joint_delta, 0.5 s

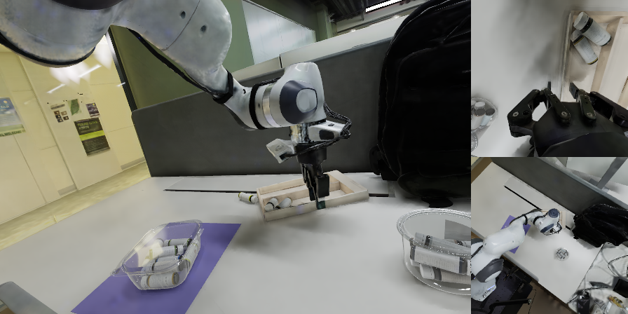R joints -12 62 -5 -69 7 128 40, 717 -193 34, -3 1 -100, 86 51 -2, 45. Camera 154 -334 341, 82 52 -24, 48 -85 -22

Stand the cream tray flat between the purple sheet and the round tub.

R503512499501500526504499
